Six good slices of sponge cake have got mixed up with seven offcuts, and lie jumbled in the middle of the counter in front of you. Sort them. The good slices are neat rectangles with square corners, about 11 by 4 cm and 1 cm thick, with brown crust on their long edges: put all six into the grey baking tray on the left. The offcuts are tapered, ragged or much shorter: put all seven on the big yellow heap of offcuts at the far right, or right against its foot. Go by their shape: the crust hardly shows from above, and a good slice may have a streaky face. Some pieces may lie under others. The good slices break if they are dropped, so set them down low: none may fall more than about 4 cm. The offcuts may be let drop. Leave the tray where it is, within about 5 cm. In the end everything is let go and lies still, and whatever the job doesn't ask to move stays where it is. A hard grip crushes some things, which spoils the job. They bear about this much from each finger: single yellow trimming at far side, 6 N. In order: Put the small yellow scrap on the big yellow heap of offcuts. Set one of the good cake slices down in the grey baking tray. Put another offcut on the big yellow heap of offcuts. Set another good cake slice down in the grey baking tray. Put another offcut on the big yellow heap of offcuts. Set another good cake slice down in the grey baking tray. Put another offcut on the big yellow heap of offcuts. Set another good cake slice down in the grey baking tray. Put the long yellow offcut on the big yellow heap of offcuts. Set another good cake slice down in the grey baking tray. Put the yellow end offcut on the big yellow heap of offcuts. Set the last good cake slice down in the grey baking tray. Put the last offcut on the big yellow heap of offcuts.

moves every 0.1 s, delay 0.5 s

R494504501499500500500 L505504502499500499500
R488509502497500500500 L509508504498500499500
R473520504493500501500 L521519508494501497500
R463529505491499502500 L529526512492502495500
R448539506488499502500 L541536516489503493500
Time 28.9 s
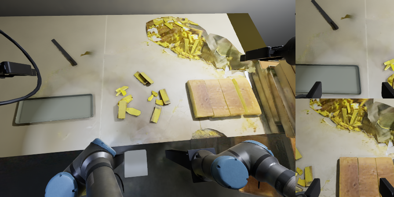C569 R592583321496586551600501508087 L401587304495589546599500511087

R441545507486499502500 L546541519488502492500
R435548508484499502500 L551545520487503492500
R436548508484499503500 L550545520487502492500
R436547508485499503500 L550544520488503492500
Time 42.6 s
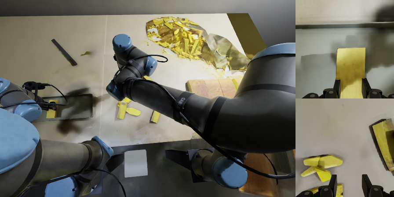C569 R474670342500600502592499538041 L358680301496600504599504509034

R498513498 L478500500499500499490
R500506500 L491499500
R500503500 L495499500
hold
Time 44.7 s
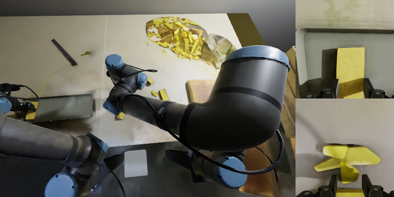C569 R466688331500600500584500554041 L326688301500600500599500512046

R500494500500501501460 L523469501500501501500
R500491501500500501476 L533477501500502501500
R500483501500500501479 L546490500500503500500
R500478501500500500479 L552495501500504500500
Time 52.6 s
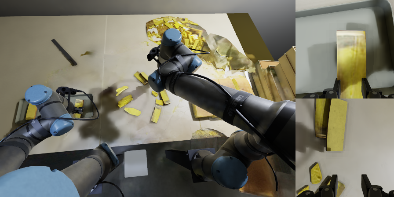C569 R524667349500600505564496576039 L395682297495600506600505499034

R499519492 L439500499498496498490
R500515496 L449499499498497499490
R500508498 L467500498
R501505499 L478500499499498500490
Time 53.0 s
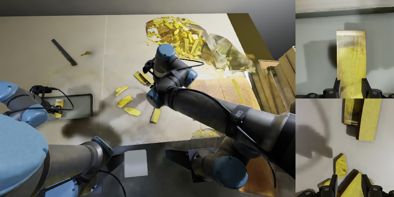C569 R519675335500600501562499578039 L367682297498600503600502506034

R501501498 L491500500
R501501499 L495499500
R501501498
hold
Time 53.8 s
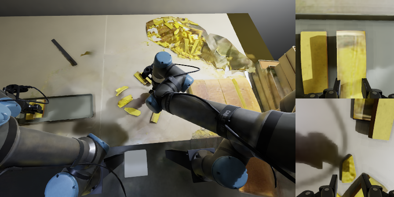C569 R518682332500600500562500579039 L342682297500600500599500512034

hold
R500508500 L500506500
R500515500 L500512500
R500520499 L500516500
R501520499 L501516499
R501515499 L501512499500500499517
R501510500 L501508499500500499517
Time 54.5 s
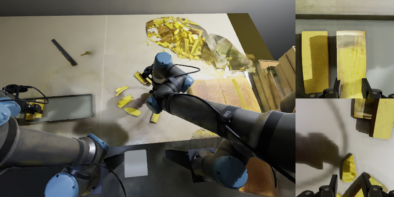C569 R518683332500600500562500579039 L342682297499600500599501512034

R500503500 L501503500500500500517
R500501500 L500500501500500500511
R501499500500500500460 L501491500
R500498500500500500460 L501482500
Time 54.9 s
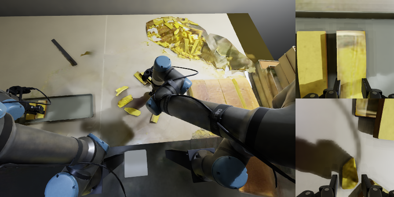C569 R518689331500600500562500579039 L342687296499600500599501512034

R500495500500500500461 L507471502
R500493500500500500473 L514466504
R500486501500500500474 L532472507
R500480501500500500474 L545481509
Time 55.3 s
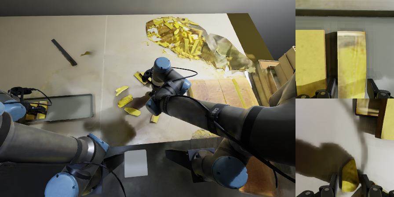C569 R518690331500600500562500579039 L342688296500600499599500512051

R503471508 L564493511501499500506
R506466514502500500490 L573497513501498500506
R513461532503500500490 L579500513500498500506
R518460544505500500490 L578500514500498500500
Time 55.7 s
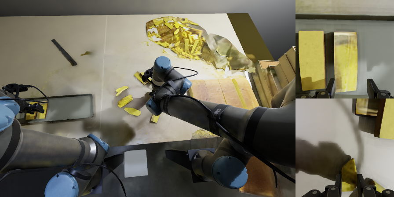C569 R519688331500600500562500579026 L345678297500600499599500512051

R526469562505500500490 L578500513
R530481569506501500490 L578500513500498500500
R533494576507501500490 L579500513
R532499575507501500490 L579500513500498500500
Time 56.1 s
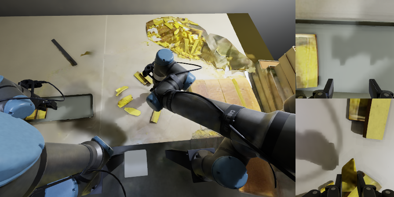C569 R520678335500600501562499579026 L367675301500600500599500514056

R532501575507500500490 L579500513500498500500
R532501575506501500490 L578500512
R532501576507501500490 L578500513500498500500
R532501576507501500490 L578500513
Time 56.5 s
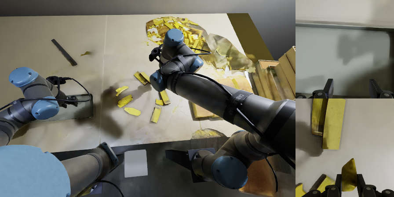C569 R529668356500600508562494578026 L396675306500600500599500516057

R533501575507501500490 L579500513500498500500
R533501575506501500490 L578500513
R533502575506501500490 L578500513500498500500
R532502575506500500490 L578500513
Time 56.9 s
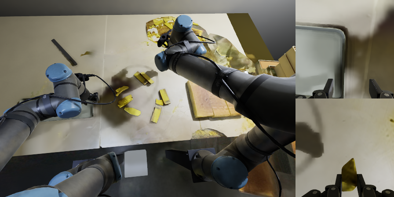C569 R540667384499599516563488577026 L424675310500600500598500518057

R533502574506501500490 L579501512500498500500
R533502574507501500490 L579501512500498500500
R533502574507501500490 L578501512
R533503574506500500490 L578500513500498499500
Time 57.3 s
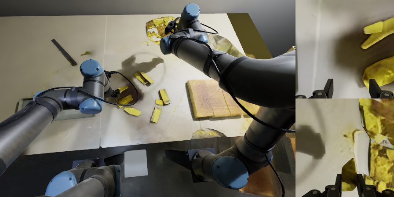C569 R552667411499597525564481575026 L452675315500600500598500520057

R532502572506500500490 L578500513
R530503569506501500490 L579500512500498500500
R525503557505501500490 L576501511500498500500
R521503547504501500490 L573501511
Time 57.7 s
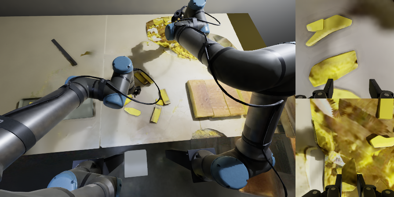C569 R565667442499594535565474572026 L484675320499600500597501523057

R515503529 L560505509
R510503520 L551508507500499500500
R505504508 L532515504
R503503504 L522520503
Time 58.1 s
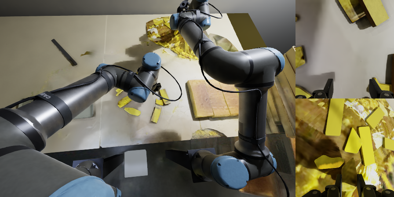C569 R574667464499591541565469569026 L509675325500600500597500525057

R502504499 L508519500
R501503499 L505514500
R501503499 L501506499
L501504499
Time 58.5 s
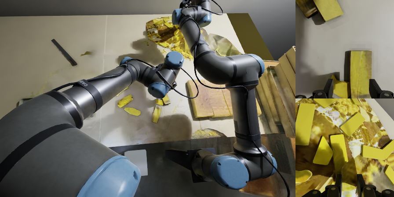C569 R579667475499590544566468568026 L530677328500600500596500527057

hold
hold
hold
hold
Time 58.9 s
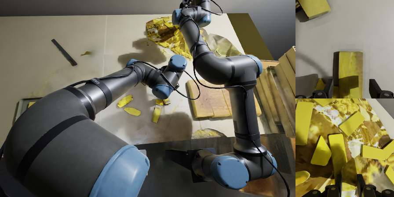C569 R579668475499590543566468568026 L534683329500600500596500527057

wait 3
R500500500500500500540 L500508500
R500500500500500500540 L500515500
R498496495500501501540 L500520500
R497492490500502501536 L500518500
R492493477498504502523 L500513500
R488497469497506503509 L500508500
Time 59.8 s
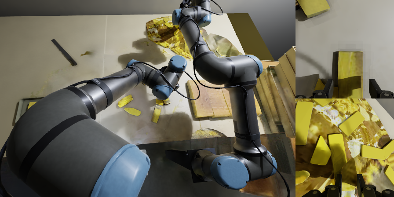C569 R579668475499590543566468568026 L534684329500600500596500527056

R483500455496509504500 L500501500
R481500450496511505500 L500498500
R480500444495511504500 L500495500500499500460
R481500446495511504500 L500494500500499500460
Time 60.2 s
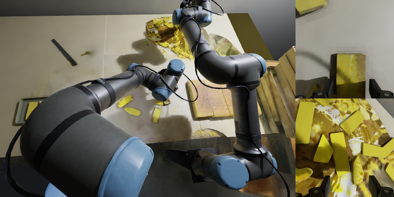C569 R579666473499590543567469567065 L534690329500600500596500527056

R480500445496511504500 L501491501500499500460
R480500446496512504500 L501489501500500500461
R480500445496512504500 L501482502501500500465
R480500445495511504500 L500477501501500500465
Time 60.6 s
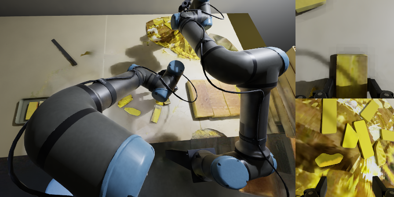C569 R573666454499593538577476559070 L534691328500600500596500527056

R480500445495511504500 L493479501501500500465
R480500445495511504500 L486484500
R480500445496512503500 L467492498500501499490
R480500445496512503500 L454495496
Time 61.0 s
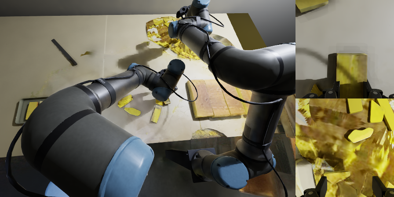C569 R566666437500594533585482550070 L534689328500600499596501528035

R480500445495512503500 L436497493500502500490
R481500446495512503500 L429497492501502500490
R480501445495512503500 L422497491
R480501445496512502500 L422497492501502500490
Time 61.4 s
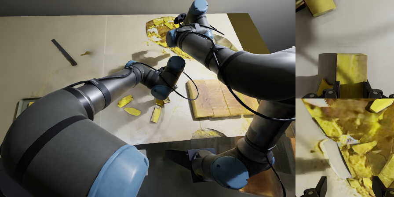C569 R559666414500596527593490537070 L529683328500600499596501528035

R480501445495512502500 L422497492
R480500445495511502500 L422498492500503500490
R481500445495512502500 L422498491
R481500444496512502500 L422498491501503500490
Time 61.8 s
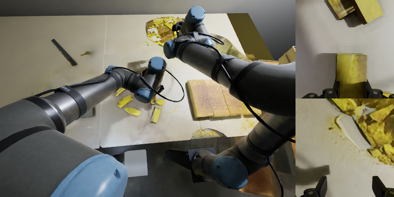C569 R552666394500598521597495522070 L504683324500600499597500525035

R481501444496512502500 L422498491
R480501444495512502500 L422498491501502500490
R480501445495512501500 L422498491
R480501445495512501500 L422498491500502500490
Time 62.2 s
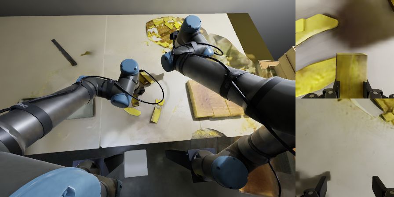C569 R546665377500599516600498510070 L480683322500600499597500523035

R481502444495512501500 L421498491
R481502444495512501500 L421498491500503500490
R482514447495512500500 L421498490
R482525449496511500500 L422499490500503501490
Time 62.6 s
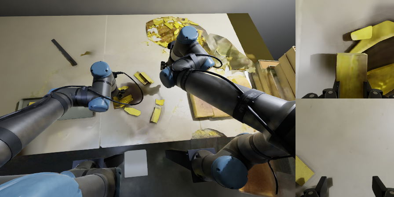C569 R538665354500599510600501492070 L448683318500600500598500520035

R485534457496509500500 L422499490
R487533464497507500500 L422499490501502501490
R491530477498505500500 L421499490501502500490
R494527484499504500500 L421498491
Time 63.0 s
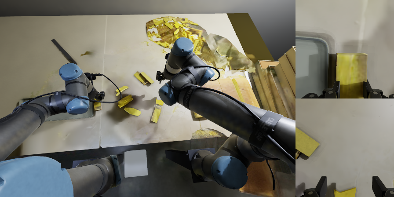C569 R532666336500600505598501479070 L423682315501600499598500518035

R498520493 L424499492500502500490
R499515497 L427499491
R500508500 L439499492500502500490
R500504499 L448499493
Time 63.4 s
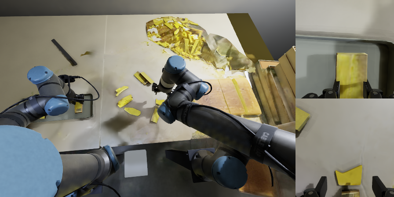C569 R527677322500600501595500468070 L395682311500600500599500516035

L467499496
L478499497
L491499499
L495499499
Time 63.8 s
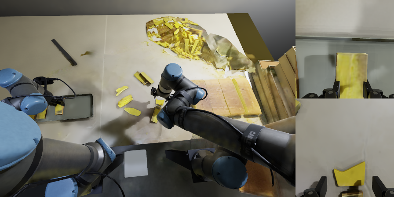C569 R526683319500600501594500466070 L368682308500600500599500513035

hold
hold
hold
hold
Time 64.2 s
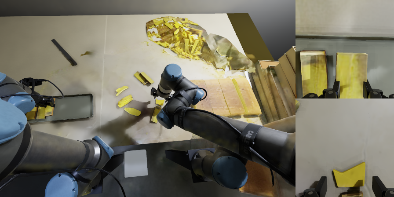C569 R526684319500600501594500466070 L356682306500600500599500512035

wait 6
R500508500 L500506500
R499515500 L500512500
R499520500 L500517500
R499518500 L501517500
R500513500 L501513499499501500518
R500508500 L502509499499501500518
R500501500 L502504499499500500518
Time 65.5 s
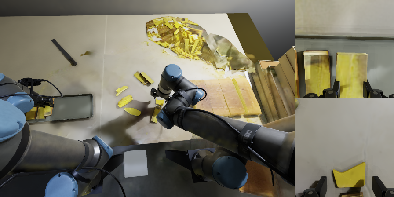C569 R526686319500600500594500466070 L355683306500600501599500512035

R500497500 L502502500500500499513
R500493501500500500460 L502493500
R499492501500500500460 L501484500
R499491501500500500460 L506472503500499500500
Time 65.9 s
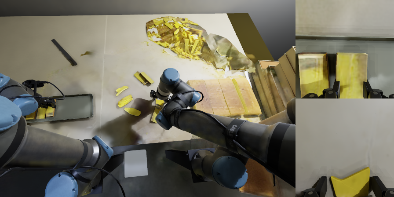C569 R525691319500600500594500466070 L355687306499600500599501512038

R499491501500500501460 L512466505
R499484501500500501460 L527473511499497501500
R499479501500499501460 L538483514499495502500
R502469508 L553495520499493502500
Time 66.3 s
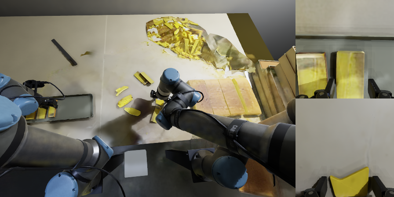C569 R526690319501600500594499466056 L356685306500600500599500512053

R504465515502500500490 L561498522499493502500
R510459533 L565501524498493502500
R515459545504500500490 L566501523498492502500
R521462562504500501490 L565501523498492502500
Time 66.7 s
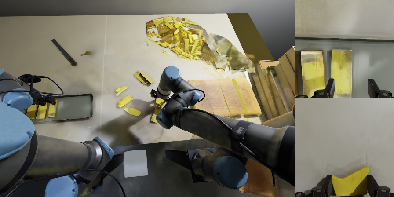C569 R526687318500600499594500466055 L361676309499600499599501514053

R524468569505500501490 L565501524498492502500
R526481576504500500490 L565501524498493502500
R526492575505500500490 L565502524499492502500
R526500575505500500490 L565502524499492502500
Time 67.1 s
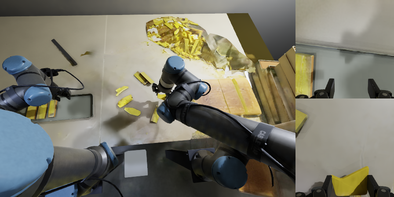C569 R529672328500600501594500466055 L386675318496600497597504524053

R526500575505500500490 L565502524499492502500
R526500575504500500490 L565501524498493502500
R526500575504500500490 L565502523498493502500
R526499574505500500490 L564502523498492503500
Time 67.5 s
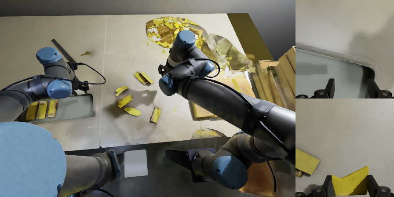C569 R537665354500600507594502466055 L409675326494600495594507534053

R526499575505500500490 L565502523499492503500
R526499574505500500490 L565502524499492503500
R526500575504500500490 L565502523499493502500
R526500574504500500490 L565502523498493502500
